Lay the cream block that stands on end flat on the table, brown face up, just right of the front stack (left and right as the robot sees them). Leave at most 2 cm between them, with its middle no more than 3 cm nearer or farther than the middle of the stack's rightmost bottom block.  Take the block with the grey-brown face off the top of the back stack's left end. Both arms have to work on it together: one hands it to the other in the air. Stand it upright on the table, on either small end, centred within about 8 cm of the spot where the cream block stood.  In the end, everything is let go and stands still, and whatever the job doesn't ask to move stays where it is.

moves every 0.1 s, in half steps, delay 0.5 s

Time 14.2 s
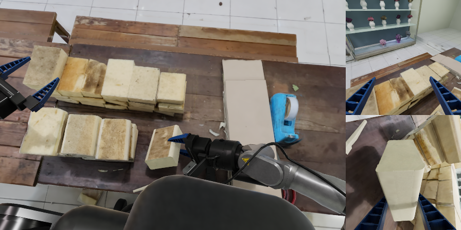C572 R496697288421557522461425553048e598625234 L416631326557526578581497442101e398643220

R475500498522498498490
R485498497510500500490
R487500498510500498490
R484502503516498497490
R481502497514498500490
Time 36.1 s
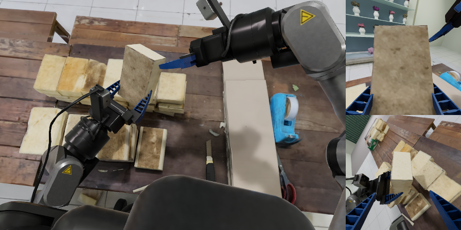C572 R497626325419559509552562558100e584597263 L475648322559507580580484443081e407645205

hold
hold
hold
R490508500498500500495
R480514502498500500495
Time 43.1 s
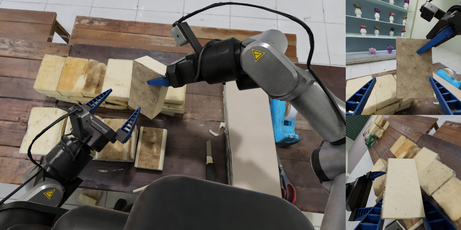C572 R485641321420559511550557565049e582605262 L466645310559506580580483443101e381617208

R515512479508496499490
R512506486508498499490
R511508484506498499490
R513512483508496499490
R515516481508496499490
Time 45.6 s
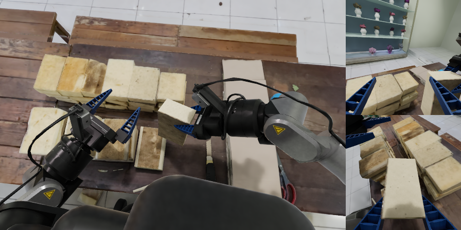C572 R502661299423561518540525588049e602614238 L466646310559506580580483443101e381617208

R509516484
R510516486504498499490
R510520486508496499490
R511524484508496499490
R509522482506496499490
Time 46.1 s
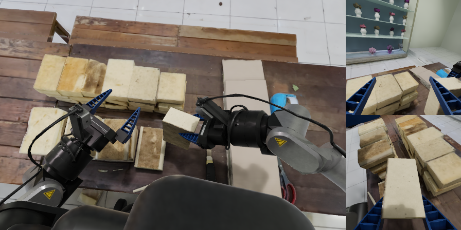C572 R506667295424562519537517591049e604615233 L466646310559506580580483443101e381617208

R509522484506498499490
R509522484506498499490
R511524482506496497490
R506514489
R503514493e496514487
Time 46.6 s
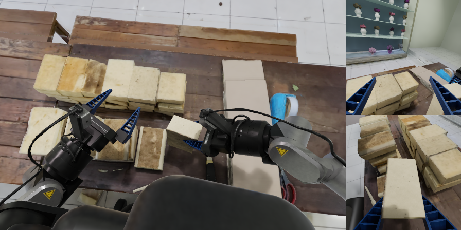C572 R508672291424562520534511594049e606617228 L466646310559506580580483443101e381617208

R501520496504498501490e494520487
R501528496
R501528496502500500490
R501524496
R501522496
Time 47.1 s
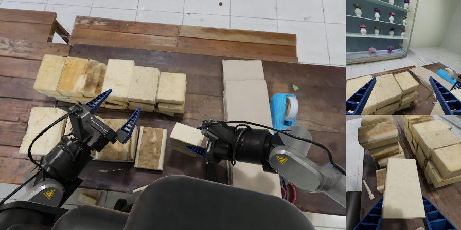C572 R511677288425562521531506595049e607618224 L466646310559506580580483443101e381617208

R499520496502500500490
R499516496
R500514498
R500514500
R498514500
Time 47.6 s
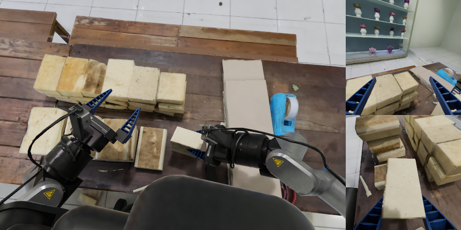C572 R511683287425562522530503595049e605621221 L466646310559506580580483443101e381617208

R498512500502500502490
R498510500
R498510498
R498510500
R500510500
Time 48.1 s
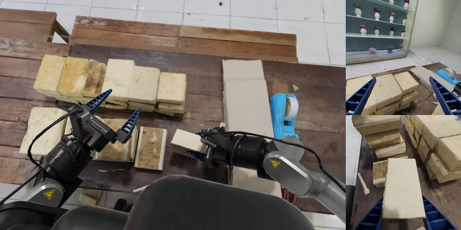C572 R512688287425562522530502595049e605623220 L466646310559506580580483443101e381617208

R500508500
R498508500
R498508500
R498506500
R498506500
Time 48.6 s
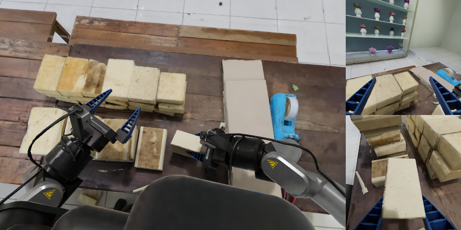C572 R511690287425562523530501596049e604625220 L466646310559506580580483443101e381617208

R498508500
R498508500
R498508500
R498506500
hold
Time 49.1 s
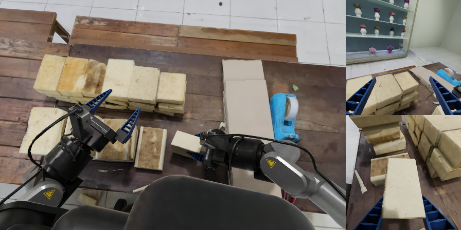C572 R511692287425562523530501596049e603626220 L466646310559506580580483443101e381617208

hold
hold
hold
hold
hold
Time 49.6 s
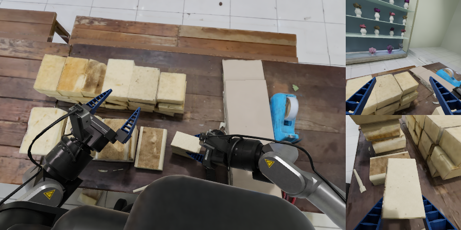C572 R511694287425562523530501596049e602627220 L466646310559506580580483443101e381617208

R500500500500498500514
R500500500500498500506
hold
hold
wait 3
R502498500500500500520
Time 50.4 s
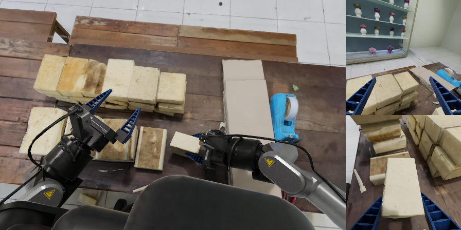C572 R511694287424561522529501596057e602627220 L466646310559506580580483443101e381617208

R504496499500500500520
R521478492500500500513
R536460487
R560442481502500498506
R573428475
R567436478500500498505
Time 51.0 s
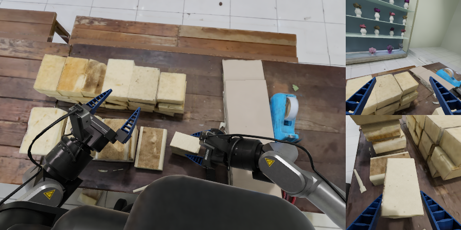C572 R511694287424562522529501596070e603626219 L466646310559506580580483443101e381617208

R554450482
R529474491
R509494496
R499500496
hold
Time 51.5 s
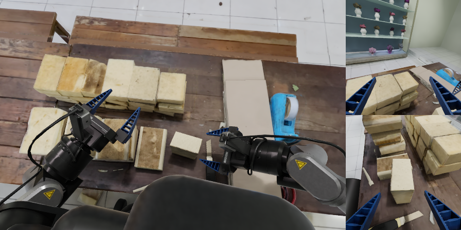C572 R524681283424562522529501596082e610615213 L466646310559506580580483443101e381617208

hold
hold
hold
hold
hold
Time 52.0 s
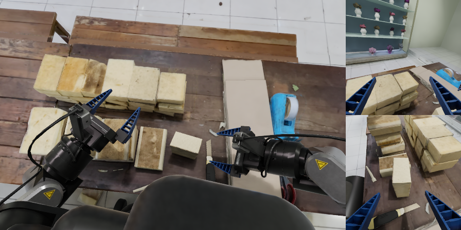C572 R529676281425562522529501596084e613609210 L466646310559506580580483443101e381617208

hold
hold
hold
hold
hold
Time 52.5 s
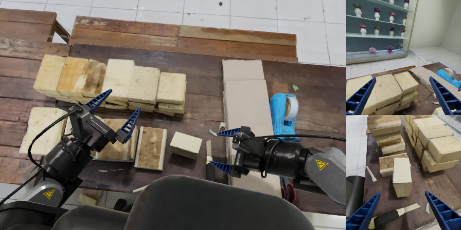C572 R529676281425562522529501596084e613609209 L466646310559506580580483443101e381617208

hold
hold
hold
hold
hold
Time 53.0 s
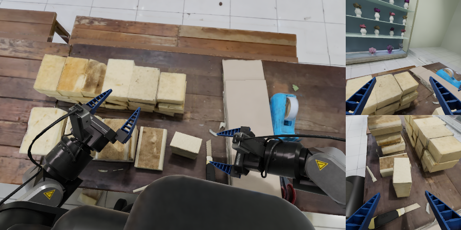C572 R529676281425562522529501596084e613609209 L466646310559506580580483443101e381617208

done
